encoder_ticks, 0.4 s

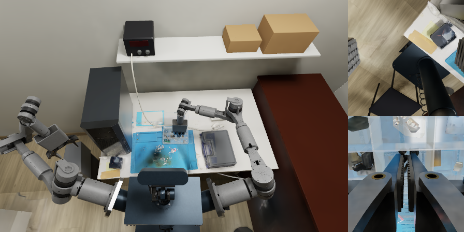R joints -14 84 16 -64 78 79 69, 433 -77 23, -1 0 -100, -1 -100 0, 3. L joints 29 29 77 114 -137 -143 48, 199 502 325, -4 -3 -100, 68 -73 0, 81. Camera -134 -25 1243, 51 -1 -86, 0 -100 2
1893,3008,2231,1324,2941,2949,2831,3,2379,2377,2926,3347,493,419,2592,81

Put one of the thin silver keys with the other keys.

1893,3008,2231,1324,2941,2948,2831,16,2379,2377,2926,3347,493,419,2592,81
